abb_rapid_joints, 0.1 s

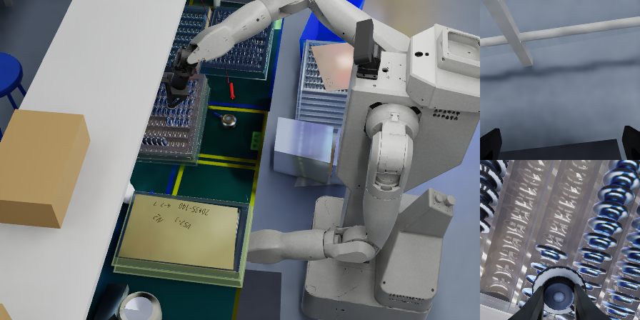R joints -101 -32 108 78 -135 -54 -35, 748 -81 143, 30 14 -94, 40 -92 0, 22. L joints -2 7 -2 -74 0 20 -1, 604 286 -316, 79 6 -60, -2 -99 -13, 89. Torso joints -477. Base. Camera 220 1497 1830, 11 -62 -77, -98 -17 0
T_ROB_R: MoveAbsJ [-100.7,-31.7,108.4,78.1,-134.9,-54.3,-35.0], vmax, fine, tool0;
T_ROB_R: g_MoveTo 22.2;
T_ROB_L: MoveAbsJ [-2.1,7.4,-1.7,-74.3,0.1,19.6,-0.8], vmax, fine, tool0;
T_ROB_L: g_MoveTo 88.8;
Set_torso [-476.6];
Set_base [0.0,0.0,0.0];

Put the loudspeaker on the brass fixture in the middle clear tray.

T_ROB_R: MoveAbsJ [-101.3,-27.9,111.1,72.2,-133.9,-54.3,-30.9], vmax, fine, tool0;
T_ROB_R: g_MoveTo 16.4;
Set_base [-0.1,0.0,0.0];
